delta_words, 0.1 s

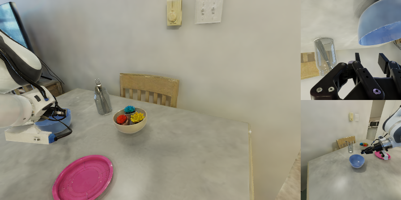R -415 305 550, -9 51 85, -98 -21 2, 40. Camera 428, -3 45 89, 100 7 0

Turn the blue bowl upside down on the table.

R right 5 down 4 away 12 tipaway 3 tipright 2 close 4
